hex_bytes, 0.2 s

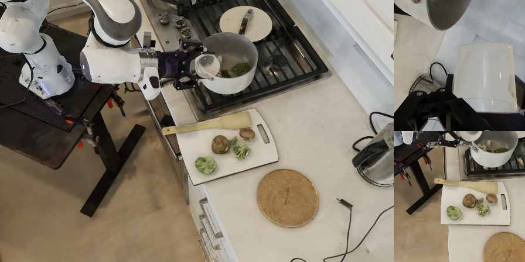R 34 802 694, 89 33 31, 16 -87 47, 65. Camera 1083, 0 86 51, 100 0 0

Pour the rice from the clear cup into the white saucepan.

7977347728037F96DE418
